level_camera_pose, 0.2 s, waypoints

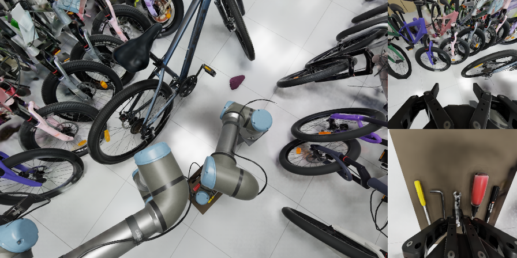R 99 1465 -118, 15 98 15, -70 0 71, 12. L -593 709 -121, -29 88 36, 78 0 62, 88. Camera 1579, 0 98 20, 100 0 0
R525866220515598515430500571012 L352677220471588536578500562088

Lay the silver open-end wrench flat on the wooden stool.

R525865220515598515429500570027 L352677220470588536578500563088
